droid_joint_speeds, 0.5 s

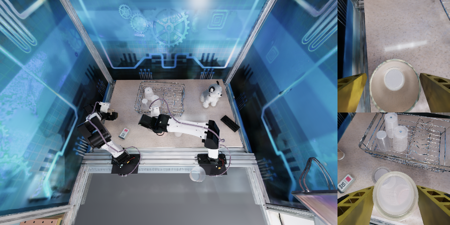R joints 74 108 100 -57 37 53, 221 90 206, 67 16 -72, 21 -98 -2, 63. L joints 39 94 52 -16 31 40, 344 473 71, 66 -12 -74, -19 -98 0, 92. Camera -170 -1 953, 51 0 -86, 0 -100 0

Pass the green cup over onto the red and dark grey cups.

[0.00, 0.00, 0.01, -0.01, 0.00, 0.00, 0.05, 0.00, -0.01, -0.01, 0.01, -0.01, -0.01, 0.64]
